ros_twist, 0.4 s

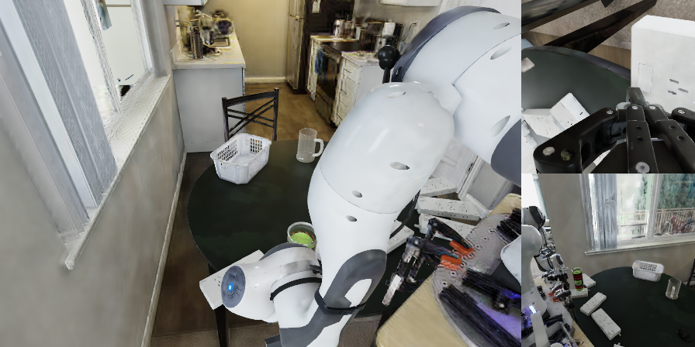R 285 278 48, -11 -65 -75, 52 60 -60, 0. Camera 56 644 738, 66 -51 -55, -60 -80 1

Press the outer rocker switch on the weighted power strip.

twist: {linear: {x: 0.001, y: 0.000, z: -0.007}, angular: {x: 0.00, y: 0.00, z: 0.00}}
gripper: {position: 0.000}
